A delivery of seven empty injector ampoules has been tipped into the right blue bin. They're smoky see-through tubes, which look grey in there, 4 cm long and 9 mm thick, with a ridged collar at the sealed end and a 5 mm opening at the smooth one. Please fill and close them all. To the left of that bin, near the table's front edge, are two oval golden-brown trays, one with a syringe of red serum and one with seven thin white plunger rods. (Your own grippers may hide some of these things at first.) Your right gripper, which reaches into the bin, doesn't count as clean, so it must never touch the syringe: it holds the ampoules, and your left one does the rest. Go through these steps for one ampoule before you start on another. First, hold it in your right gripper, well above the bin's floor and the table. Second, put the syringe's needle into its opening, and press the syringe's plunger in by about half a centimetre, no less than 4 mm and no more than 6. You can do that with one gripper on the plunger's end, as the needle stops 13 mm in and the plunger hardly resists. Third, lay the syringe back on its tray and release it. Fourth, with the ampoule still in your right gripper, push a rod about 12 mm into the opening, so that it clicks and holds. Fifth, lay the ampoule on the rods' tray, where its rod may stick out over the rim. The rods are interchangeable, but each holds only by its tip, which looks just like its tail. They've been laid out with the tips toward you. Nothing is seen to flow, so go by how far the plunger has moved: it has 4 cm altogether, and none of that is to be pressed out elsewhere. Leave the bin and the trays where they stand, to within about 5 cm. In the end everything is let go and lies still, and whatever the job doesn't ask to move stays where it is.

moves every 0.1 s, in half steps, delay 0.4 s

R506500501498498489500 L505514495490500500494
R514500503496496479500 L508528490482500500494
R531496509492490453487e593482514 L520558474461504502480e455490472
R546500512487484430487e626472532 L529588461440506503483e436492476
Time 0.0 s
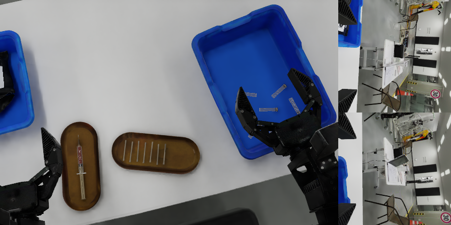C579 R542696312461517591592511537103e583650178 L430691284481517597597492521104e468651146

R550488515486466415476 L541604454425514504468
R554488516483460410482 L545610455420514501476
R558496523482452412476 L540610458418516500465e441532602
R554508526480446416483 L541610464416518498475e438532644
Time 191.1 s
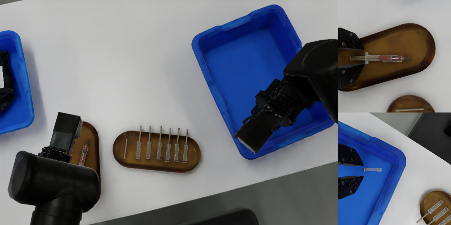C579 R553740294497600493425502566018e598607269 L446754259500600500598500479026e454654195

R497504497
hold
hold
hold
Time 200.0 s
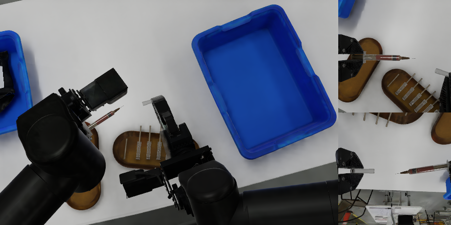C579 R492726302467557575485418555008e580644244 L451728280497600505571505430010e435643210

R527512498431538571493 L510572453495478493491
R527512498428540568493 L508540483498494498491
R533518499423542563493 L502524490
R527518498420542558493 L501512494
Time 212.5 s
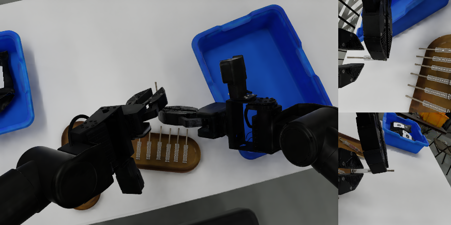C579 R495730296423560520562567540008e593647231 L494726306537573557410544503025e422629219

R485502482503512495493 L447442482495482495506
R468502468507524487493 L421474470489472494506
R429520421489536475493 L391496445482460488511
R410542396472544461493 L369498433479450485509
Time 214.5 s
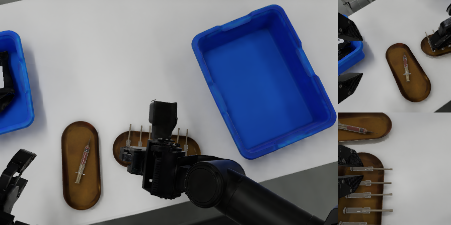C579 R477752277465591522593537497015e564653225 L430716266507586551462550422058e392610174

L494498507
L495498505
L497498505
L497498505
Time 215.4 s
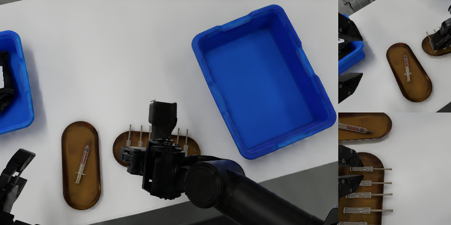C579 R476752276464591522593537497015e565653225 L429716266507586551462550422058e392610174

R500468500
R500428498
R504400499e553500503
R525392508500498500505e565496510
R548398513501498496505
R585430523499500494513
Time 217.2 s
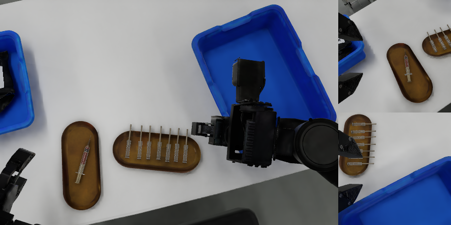C579 R522725286481597517598520494049e602645229 L429716266507586551462550422058e392610174

hold
hold
hold
hold
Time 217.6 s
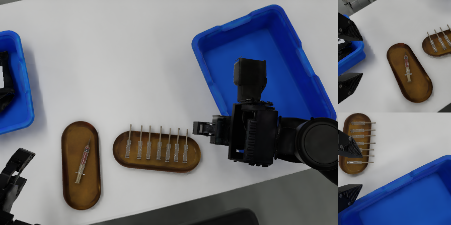C579 R522725286481597517598520494049e602644229 L429716266507586551462550422058e392610174

hold
hold
hold
hold
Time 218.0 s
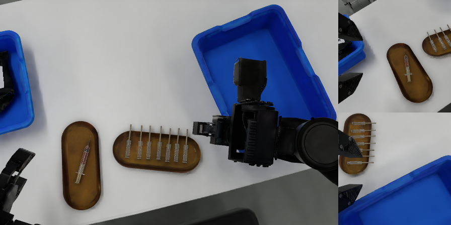C579 R522725286481597517598521494049e602644229 L429716266507586551462550422058e392610174

hold
hold
hold
hold
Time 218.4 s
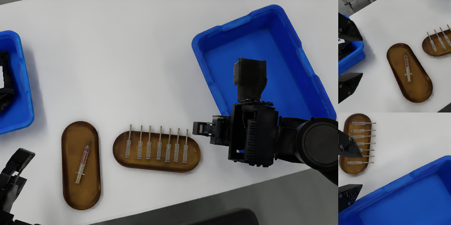C579 R522725286481597517598521494049e602644229 L429716266507586551462550422058e392610174

done
